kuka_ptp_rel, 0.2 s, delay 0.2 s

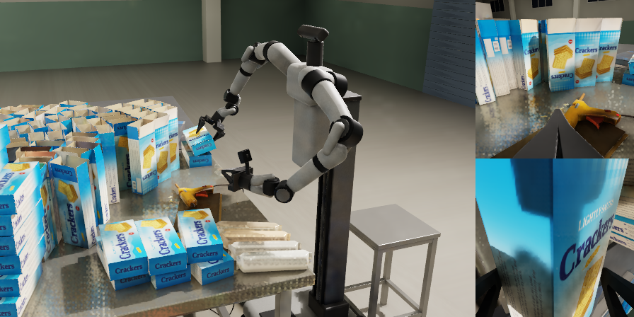R joints -42 86 -91 -66 -4 -23 14, 249 -591 118, 59 -9 -80, 80 -8 60, 90. L joints -19 67 -62 -102 42 -48 -22, 384 104 204, 49 -87 5, -87 -49 -2, 0. Camera 919 1697 871, -32 -88 -34, -94 35 0

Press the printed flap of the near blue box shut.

R: PTP_REL {A1 0.10, A2 0.29, A3 -0.08, A4 0.01, A5 -0.01, A6 -0.31, A7 -0.62}
R: GRIP(89.9)
